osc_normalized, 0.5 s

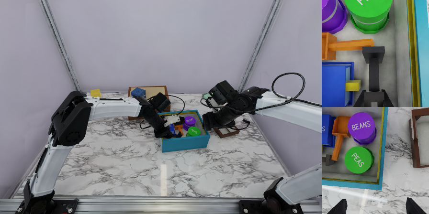R 283 -228 164, 41 13 -90, 21 -98 -4, 70. L 305 -47 69, 7 -52 -85, -99 -14 0, 20. Camera -180 1 658, 76 -1 -64, 0 -100 1

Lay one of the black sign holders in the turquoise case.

[0.000, 0.000, 0.000, 0.000, 0.000, 0.000, -0.45, 0.003, 0.005, -0.001, -0.010, 0.000, 0.000, 0.36]
